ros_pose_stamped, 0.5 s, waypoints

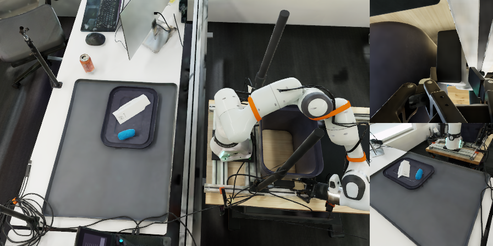R -201 -346 51, 31 77 -55, -94 34 -6, 46. Camera -618 160 1478, 45 3 -89, 7 -100 0
pose: {position: {x: -0.2005, y: -0.3463, z: 0.0511}, orientation: {x: -0.518, y: 0.713, z: 0.250, w: 0.401}}
gripper: {position: 0.0461}

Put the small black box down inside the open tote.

pose: {position: {x: -0.1962, y: -0.3398, z: 0.0467}, orientation: {x: -0.526, y: 0.707, z: 0.242, w: 0.406}}
gripper: {position: 0.0423}
